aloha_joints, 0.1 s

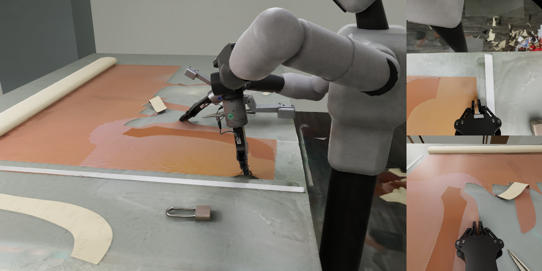R joints 34 34 -39 -95 69 44 -40, 603 -162 26, 78 10 -62, 14 -99 1, 10. L joints -118 47 134 -116 -10 -24 -65, 281 171 24, -18 -3 -98, -18 98 0, 10. Camera 81 1099 522, 31 -87 -39, -94 -33 -1
[-2.065, 0.818, 2.331, -2.017, -0.177, -0.416, -1.143, 0.14, 0.598, 0.591, -0.683, -1.662, 1.205, 0.775, -0.703, 0.15]

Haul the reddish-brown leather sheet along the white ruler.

[-2.074, 0.847, 2.356, -2.059, -0.168, -0.412, -1.162, 0.00, 0.570, 0.598, -0.682, -1.699, 1.222, 0.786, -0.718, 0.00]
